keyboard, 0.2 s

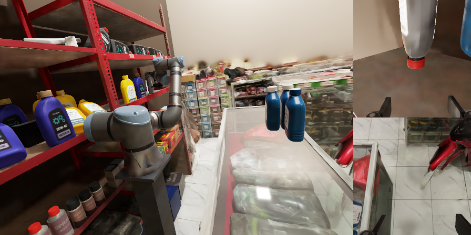R 742 -77 638, 17 88 44, 95 -2 -32, 88. L -224 -25 1451, -45 -25 86, -89 0 -47, 75. Camera 178, -4 27 96, 99 16 0

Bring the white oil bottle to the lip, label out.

L> a2 w5
